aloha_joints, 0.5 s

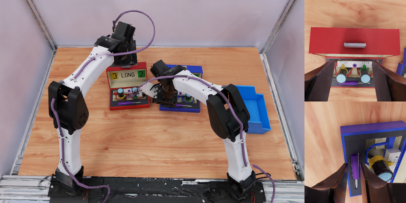R joints 37 121 96 -51 -3 -48, 362 -57 54, 17 17 -97, 98 -8 16, 21. L joints -24 119 113 -49 -18 -24, 486 142 176, 63 7 -77, 11 -99 0, 60. Camera -184 -10 942, 53 3 -85, 3 -100 -2
[-0.415, 2.073, 1.980, -0.861, -0.322, -0.415, 0.66, 0.646, 2.114, 1.668, -0.890, -0.047, -0.838, 0.23]

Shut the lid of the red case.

[-0.415, 2.073, 1.980, -0.861, -0.322, -0.415, 0.66, 0.646, 2.101, 1.766, -0.988, -0.046, -0.837, 0.23]
